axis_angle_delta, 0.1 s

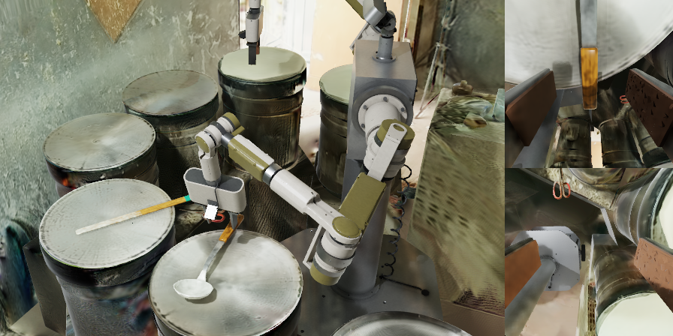R 426 -377 1093, 1 -1 -100, -1 -100 1, 84. L 402 440 984, -6 -26 -96, 97 -24 1, 61. Camera 163 1613 1967, 11 -82 -56, -99 -13 0

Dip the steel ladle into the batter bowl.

right position: 0.0 0.0 0.0; rotation: -0.36 -0.84 -0.41 0.1
left position: 0.0 0.2 -0.2; rotation: 0.79 0.50 -0.35 0.4; gripper: 6.1
